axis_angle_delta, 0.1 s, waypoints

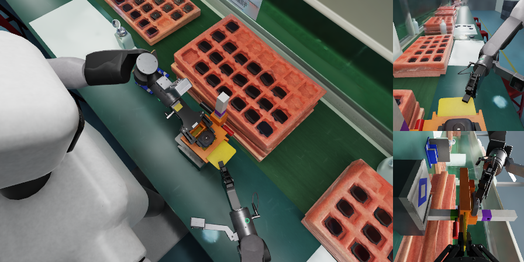R 292 -141 167, 42 91 0, 1 0 100, 3. L 306 -46 202, 7 -90 -42, -100 -8 1, 52. Camera 142 -195 851, 23 26 -94, 75 -66 0

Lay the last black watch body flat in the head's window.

right position: 0.0 0.1 0.0; rotation: 0.24 -0.64 -0.73 0.5; gripper: 0.0
left position: 0.0 0.0 0.0; rotation: -0.90 -0.38 -0.22 0.4; gripper: 1.1
